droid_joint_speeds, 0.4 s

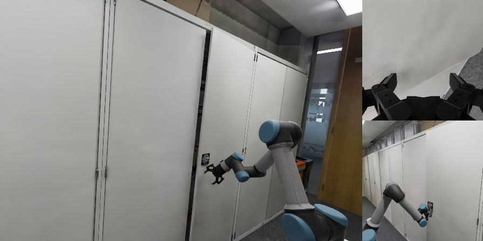R joints -199 -60 113 -177 -63 56, 699 20 108, 62 27 -74, -68 -29 -67, 85. Camera -177 979 644, 80 -59 -9, -59 -81 9

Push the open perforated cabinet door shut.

[0.03, 0.04, -0.08, 0.01, -0.03, 0.06, 0.00]
